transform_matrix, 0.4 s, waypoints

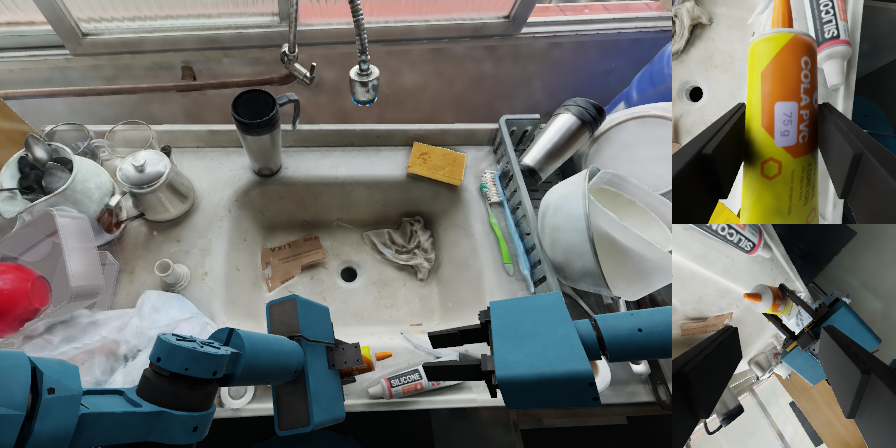R 392 -190 139, 0 85 -53, -70 38 61, 51. L 393 -75 54, 5 -45 -89, -99 -13 1, 40. Camera 342 -40 615, 44 -5 -89, -4 -100 4
right matrix: -0.714 -0.700 -0.004 0.392 -0.375 0.377 0.847 -0.190 -0.591 0.606 -0.532 0.139; gripper: 0.051
left matrix: 0.117 -0.992 0.045 0.393 -0.886 -0.125 -0.447 -0.075 0.449 0.012 -0.893 0.054; gripper: 0.040

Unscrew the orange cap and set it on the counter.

right matrix: -0.981 -0.192 -0.002 0.393 -0.104 0.523 0.846 -0.191 -0.162 0.830 -0.533 0.140; gripper: 0.049
left matrix: 0.075 -0.996 0.039 0.393 -0.810 -0.084 -0.580 -0.094 0.581 0.012 -0.814 0.064; gripper: 0.029
